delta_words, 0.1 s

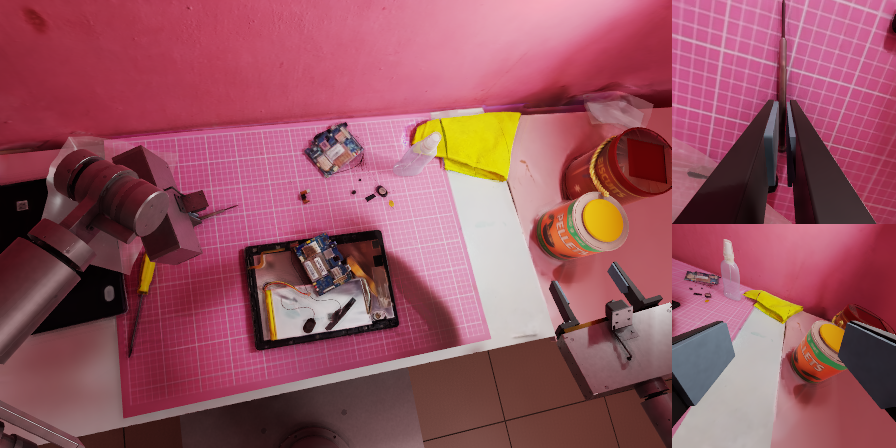R 482 587 79, -15 38 91, 91 -31 28, 82. L -120 727 185, 22 97 10, 41 0 -91, 5. Camera 743, 16 95 25, 99 -17 0

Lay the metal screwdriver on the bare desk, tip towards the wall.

L right 0 tipaway 0 close 5
